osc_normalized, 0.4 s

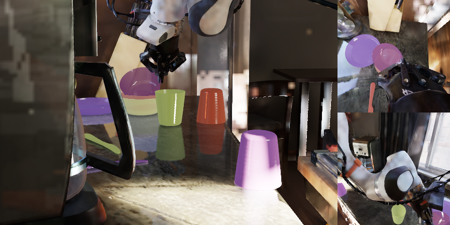R 473 -401 100, 9 -56 -82, -99 -15 -1, 2. Camera 479 1007 271, -2 -98 -19, -100 2 0

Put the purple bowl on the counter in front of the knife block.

[-0.002, -0.002, 0.160, -0.003, 0.003, 0.000, 1.00]
